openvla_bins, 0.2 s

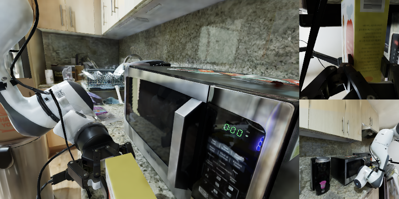R -52 151 255, 59 30 -75, 81 -13 58, 45. Camera 321, 6 -96 -27

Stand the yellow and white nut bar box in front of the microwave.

128 128 128 129 127 129 205
